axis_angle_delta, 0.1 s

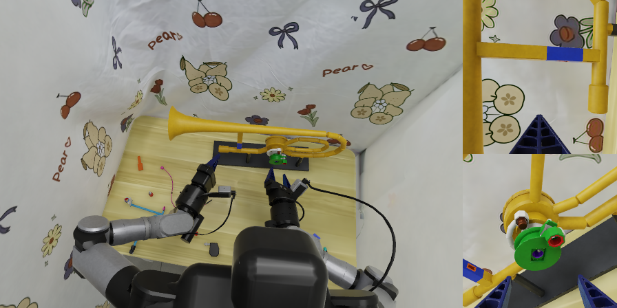R 459 -96 186, 96 4 -28, -14 -81 -58, 60. L 493 122 218, 90 -42 -12, -16 -7 -98, 0. Camera 20 56 1292, 41 2 -91, 7 -100 1

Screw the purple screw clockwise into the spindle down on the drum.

right position: -0.8 0.9 -0.3; rotation: -0.62 0.55 0.56 9.0; gripper: 6.0
left position: 1.5 2.7 -0.5; rotation: -0.53 0.42 0.73 9.5; gripper: 1.5
